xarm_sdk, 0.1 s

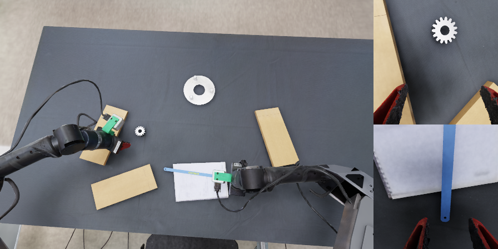R 297 -173 57, 1 5 -100, 99 -13 0, 39. L 436 248 107, 15 -28 -95, -49 -85 17, 70. Camera 310 -7 872, 24 1 -97, -1 -100 -1
right.set_servo_cartesian([297.4, -172.9, 57.3, 180.0, -2.7, 82.3])
right.set_gripper_position(339)
left.set_servo_cartesian([436.2, 248.1, 107.2, 169.8, -15.2, -27.4])
left.set_gripper_position(614)

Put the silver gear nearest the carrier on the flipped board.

right.set_servo_cartesian([297.3, -172.8, 57.2, 180.0, -2.7, 82.3])
right.set_gripper_position(347)
left.set_servo_cartesian([456.6, 223.4, 88.0, 173.9, -15.3, -33.4])
left.set_gripper_position(615)
